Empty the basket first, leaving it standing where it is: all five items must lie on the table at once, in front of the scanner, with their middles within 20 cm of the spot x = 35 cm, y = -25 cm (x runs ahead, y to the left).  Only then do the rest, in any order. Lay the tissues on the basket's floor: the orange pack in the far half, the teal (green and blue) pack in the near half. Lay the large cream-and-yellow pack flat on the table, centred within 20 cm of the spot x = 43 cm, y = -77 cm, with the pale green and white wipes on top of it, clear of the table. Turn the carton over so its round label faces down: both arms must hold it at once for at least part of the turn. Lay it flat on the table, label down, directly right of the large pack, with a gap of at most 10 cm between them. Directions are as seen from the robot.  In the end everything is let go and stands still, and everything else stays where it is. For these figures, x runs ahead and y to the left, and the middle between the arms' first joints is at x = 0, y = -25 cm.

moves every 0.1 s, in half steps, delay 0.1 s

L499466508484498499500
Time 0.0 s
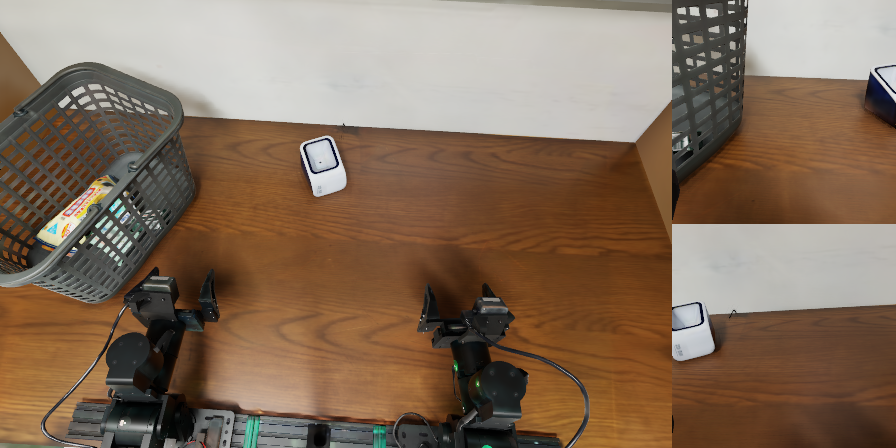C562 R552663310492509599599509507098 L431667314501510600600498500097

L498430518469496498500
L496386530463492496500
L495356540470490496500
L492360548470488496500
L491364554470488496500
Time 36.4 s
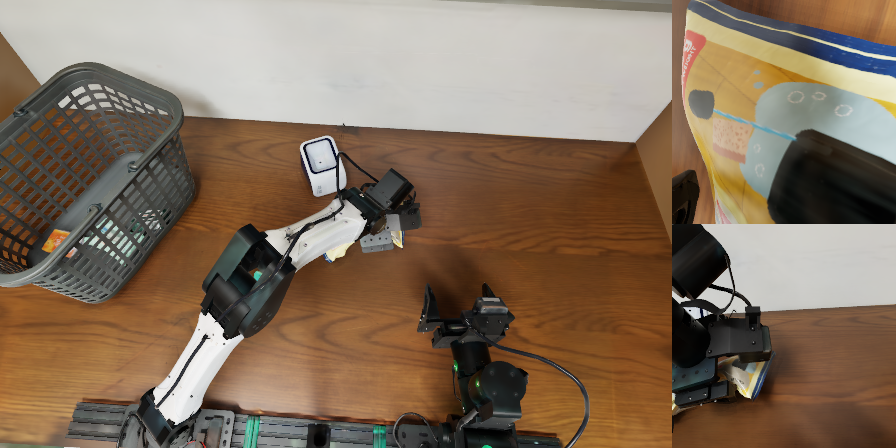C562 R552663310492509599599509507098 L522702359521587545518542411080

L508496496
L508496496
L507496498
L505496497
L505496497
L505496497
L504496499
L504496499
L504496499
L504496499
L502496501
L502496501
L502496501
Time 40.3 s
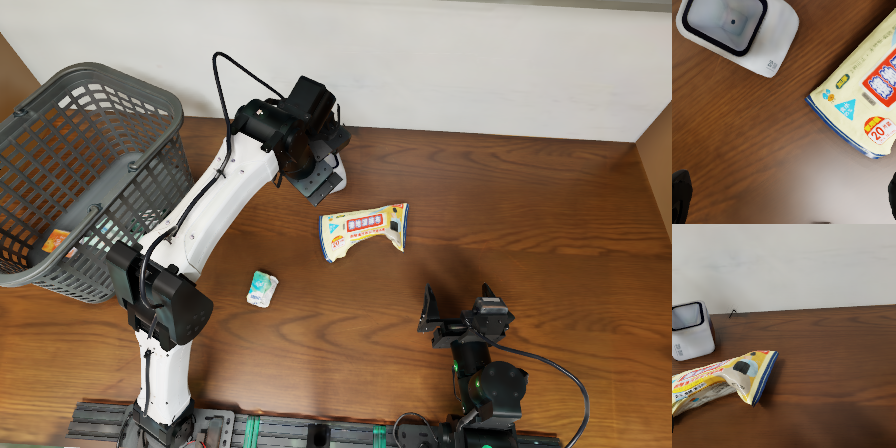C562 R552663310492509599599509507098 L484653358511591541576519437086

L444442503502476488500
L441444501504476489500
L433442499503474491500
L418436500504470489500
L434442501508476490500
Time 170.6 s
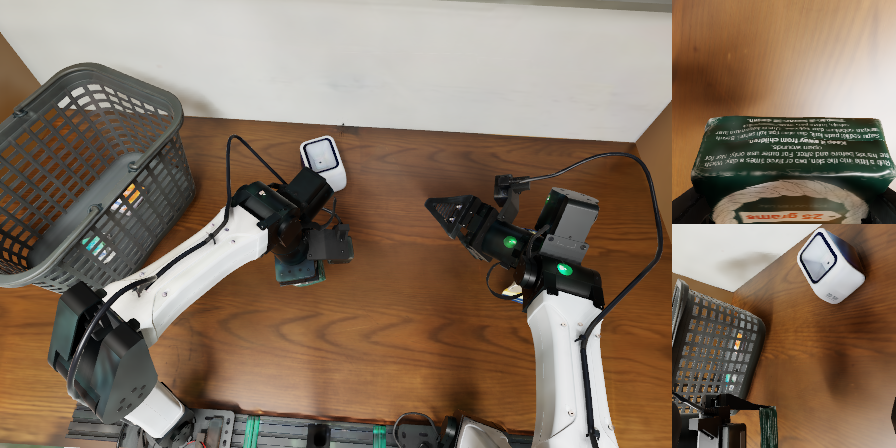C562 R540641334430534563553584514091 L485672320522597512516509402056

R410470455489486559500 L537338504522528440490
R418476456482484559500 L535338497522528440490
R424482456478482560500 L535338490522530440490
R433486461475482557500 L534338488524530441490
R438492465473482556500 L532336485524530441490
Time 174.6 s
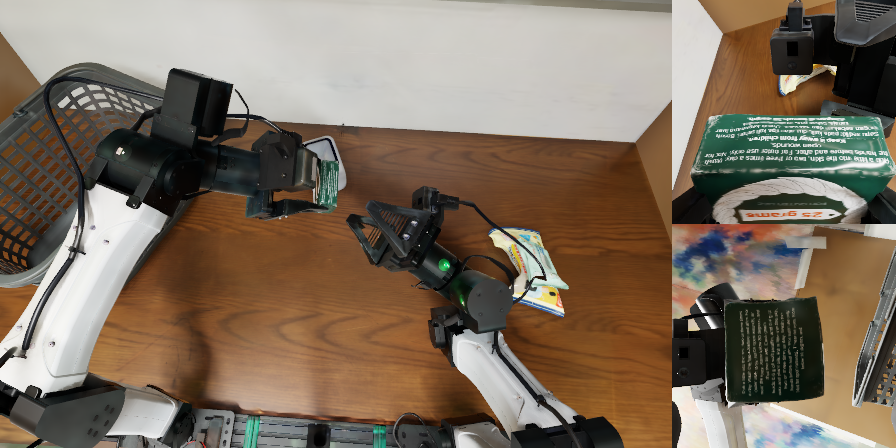C562 R506620320416464542475592529091 L494613325588545516500533406056

R458454524510504501500 L499504504
R469458523510506501500 L499504504
R475466525508506503500 L499504502
R478468522508504503500
R478472522506504502500
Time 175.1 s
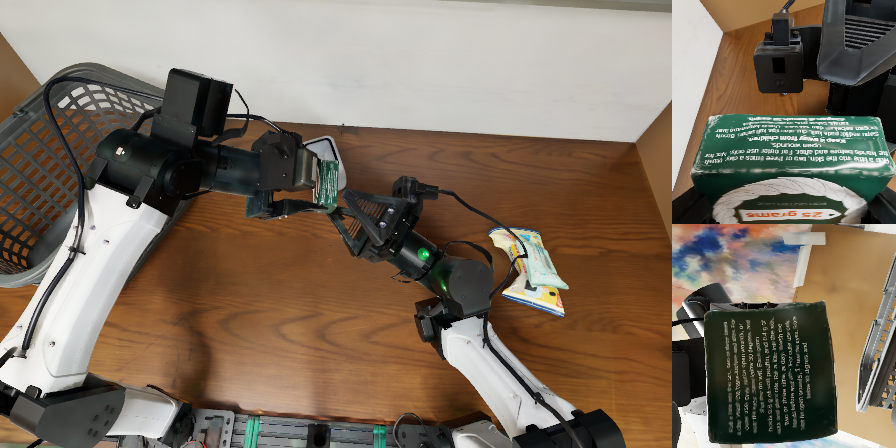C562 R499616322416464541474592529091 L494613325588545516500533406056

R481474519506504502500
R482474517506504500500
R482474517506502500500
R485476514506502500500
R487478513
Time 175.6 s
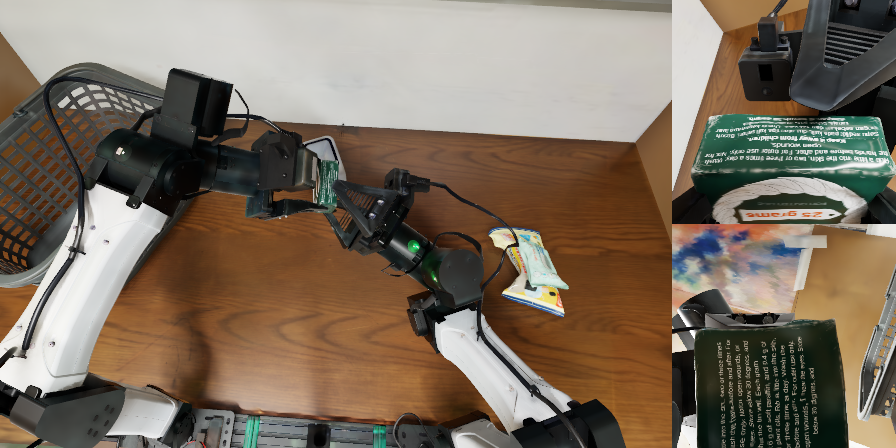C562 R496614324417464542475592530091 L494613325588545516500533406056

R487480513
R488478511
R488480511
R491480509504500501493
R493482508504500501493
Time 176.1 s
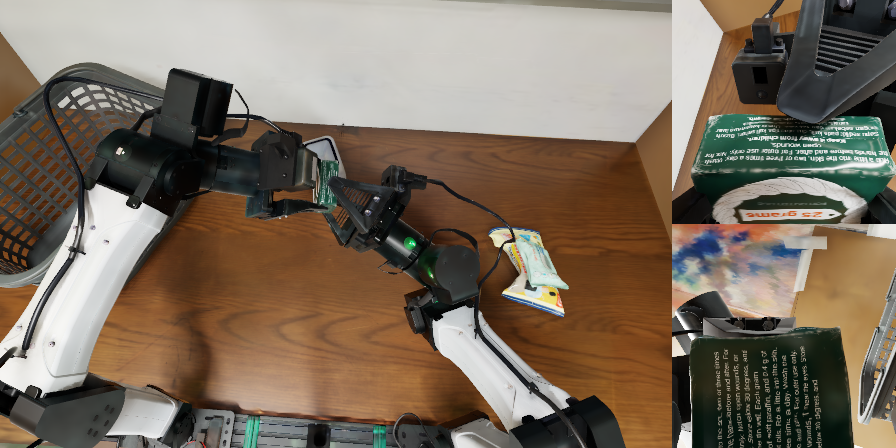C562 R494614325417464542475592530090 L494613325588545516500533406056

R493482508504500501486
R493484508504500501486
R493484508504500501486
R496486505504500501486
R497492501502500501486
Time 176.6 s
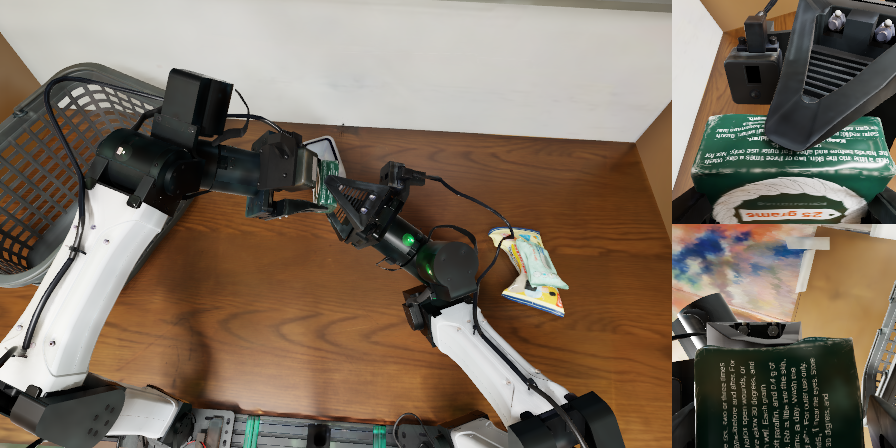C562 R494612326417463542475592531066 L494613325588545516500533406056

R497496501502500501486
R498496499502500501486
R500496500502500501486
R500496500502500501493
R500496500502500501493
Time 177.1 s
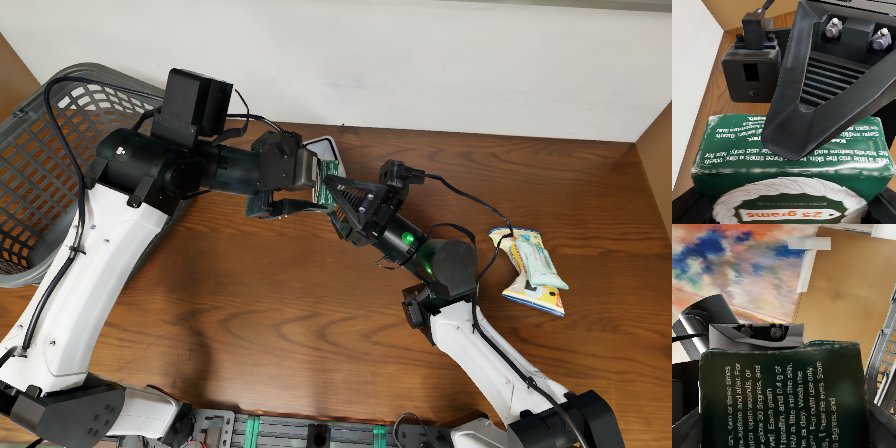C562 R494612326417463541475592531059 L494613325588545516500533406056

R500496500502500501493
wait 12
R501498498501500490490 L503500499499500489490
R501498498501500479490 L503500499501502479490
R500494494502500467490 L502496494501502466490
R501484484509496461490 L503486486503502459490
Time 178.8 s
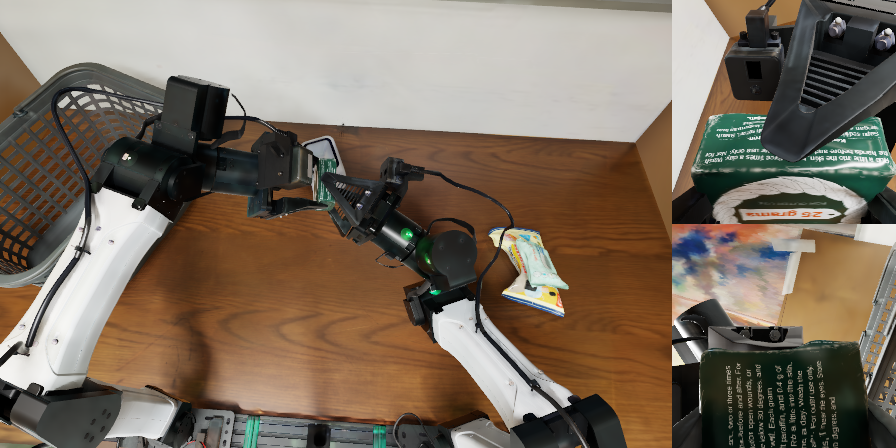C562 R493614328415471544483594530059 L494616327591538517504532405056

R499480478510494457490 L502482482504502455490
R499482478510492457490 L501482479504502455490
R499486478508492458490 L500486481502504456490
R498488480505492460490 L499488483500502456490
R499490483502492461490 L499490483499504458490
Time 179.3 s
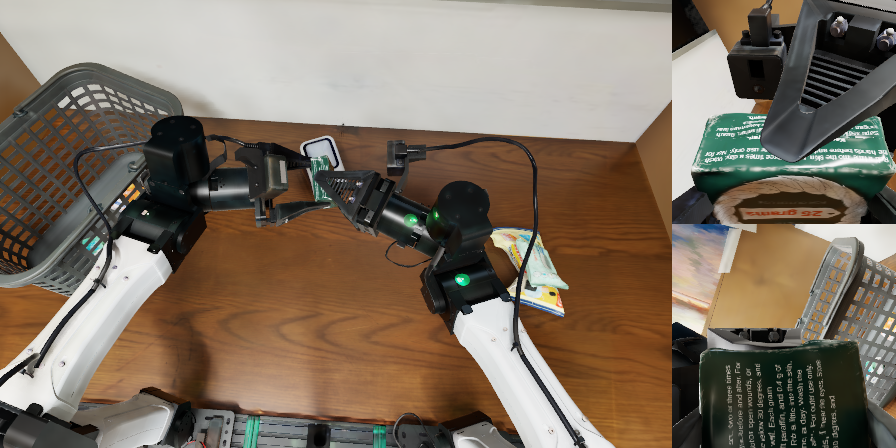C562 R494614328410500544517593534059 L494615327598504519516533407056

R499492483499492464490 L499492485496502461490
R500492487499494472490 L499492489496502469490
R499500496497496478490 L501500498494502475490
R499504497496498486490 L502502501493502483490
R501502498496498492490 L502500501493502489490
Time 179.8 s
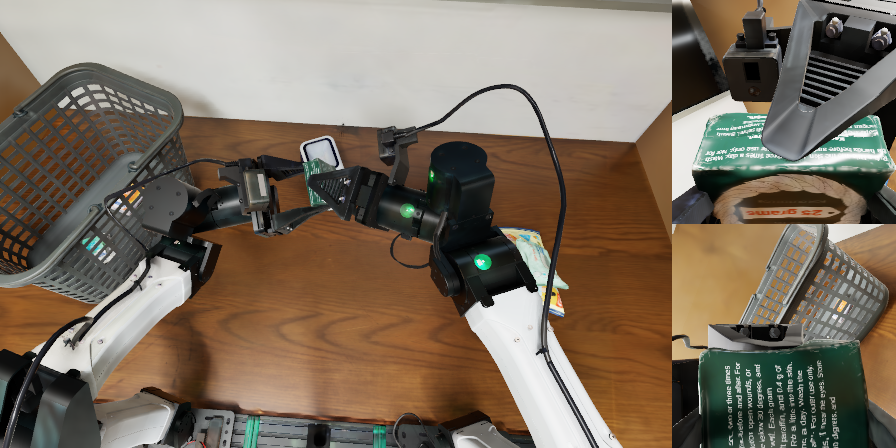C562 R493613326412522542539585536059 L494613325596478517524531408056

R503498497 L503498499496500494537
R503498497 L503496499497500497537
R501504496 L502492501497500497521
R501514496494498500490 L500486506
R499514496494498500490 L500486506
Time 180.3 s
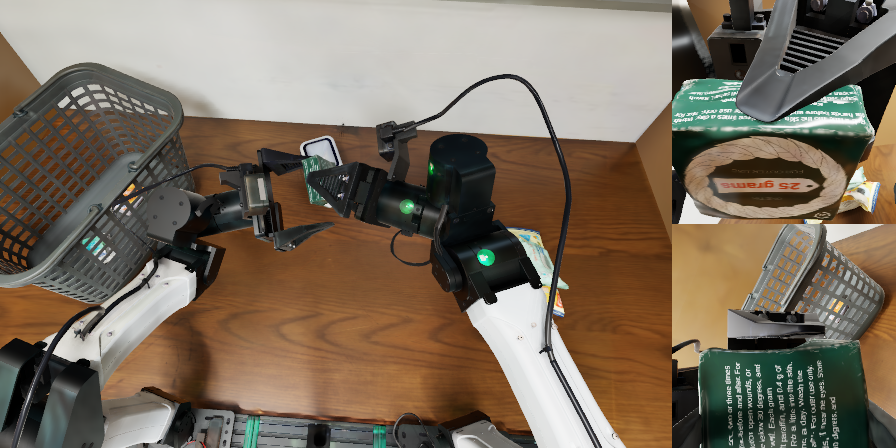C562 R493611326412524542540584537059 L494615324596477515522528407091

R499514496494498500490 L500488506
R499514496494498500490 L498488506
R499512496494498500490 L497488508503496497500
R501512498 L498488506
R500510500 L498490506
